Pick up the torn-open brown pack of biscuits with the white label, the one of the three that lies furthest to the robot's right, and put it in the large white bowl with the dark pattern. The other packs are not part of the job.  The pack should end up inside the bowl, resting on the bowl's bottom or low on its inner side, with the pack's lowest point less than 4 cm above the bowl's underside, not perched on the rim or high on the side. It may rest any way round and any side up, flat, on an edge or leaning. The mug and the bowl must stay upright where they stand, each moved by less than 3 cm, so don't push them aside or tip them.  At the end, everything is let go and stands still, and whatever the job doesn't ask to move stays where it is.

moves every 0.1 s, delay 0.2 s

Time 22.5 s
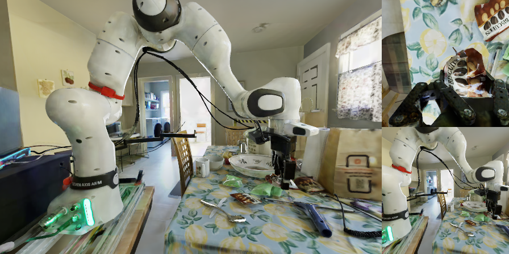C505 R576563373498600500521500598063e478432369

R503496499
R502498499
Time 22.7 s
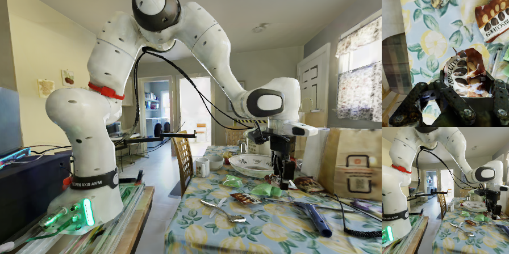C505 R575563373498600500522500598063e478431369

hold
hold
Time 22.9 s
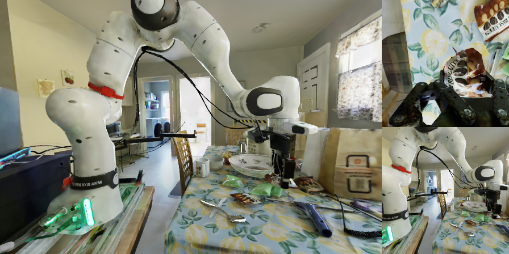C505 R576562373499600500522500598063e477431369

R501502499
hold
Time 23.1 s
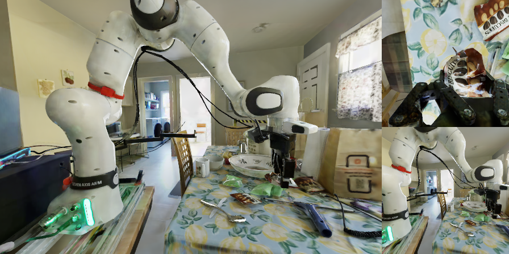C505 R576562373500600500522500598063e477431369

hold
hold
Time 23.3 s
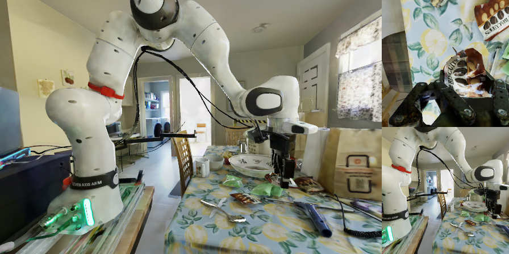C505 R576562373500600500522500598063e477431369

hold
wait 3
R504496516501500499490
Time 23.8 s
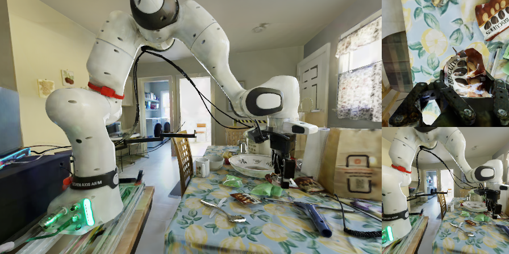C505 R576562373500600500522500598063e477431369

R508491531
R513486555502500498490
R517482571502500497490
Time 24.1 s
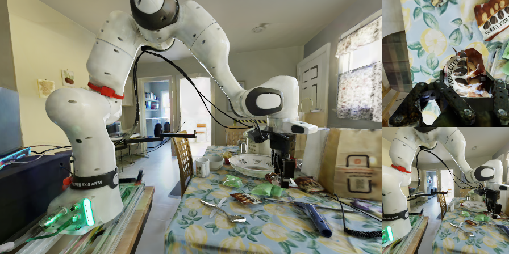C505 R576562374500600500522500598063e477431369

R518483582502500496490
R519486585502500496490
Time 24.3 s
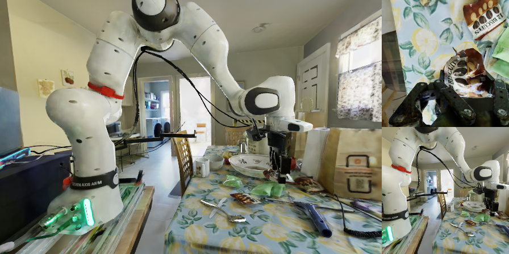C505 R578560382502600501522498598063e477431371

R520491584502500496490
R522496583503500496490
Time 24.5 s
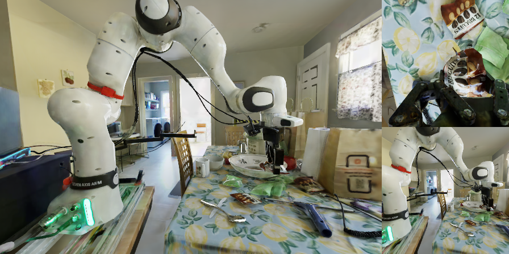C505 R580557395504600503521496598063e477431374

R525502582503500496490
R526505582503501495490
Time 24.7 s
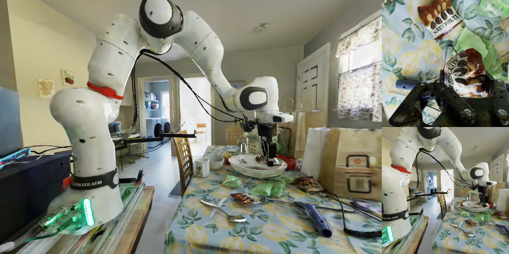C505 R581554408507600504521494598063e477431378

R528509583503501495490
R528511585503501495490
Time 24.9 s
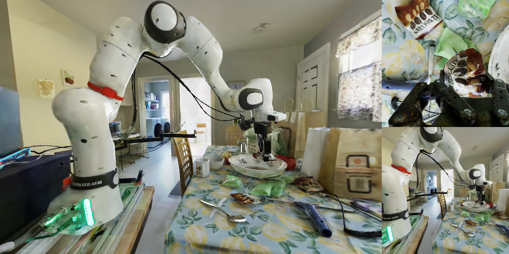C505 R584553420509599506521492598063e478433381

R528515586503500495490
R529519586502500495490
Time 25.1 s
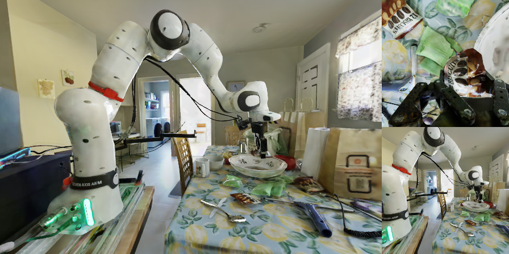C505 R586554433512599508521489597063e480437385

R529527584502500496490
R529534582502500496490
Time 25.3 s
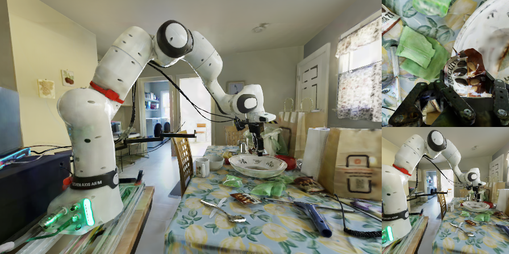C505 R589555445515598510520487597063e483441390

R527548572
R525560563
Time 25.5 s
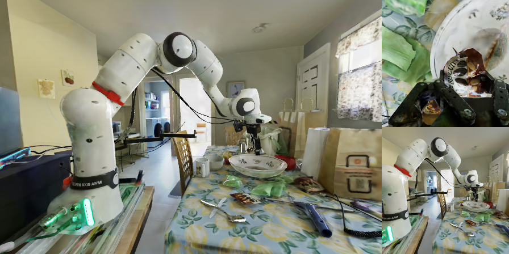C505 R591557457517598512520485597063e485447395

R522564544
R519563530
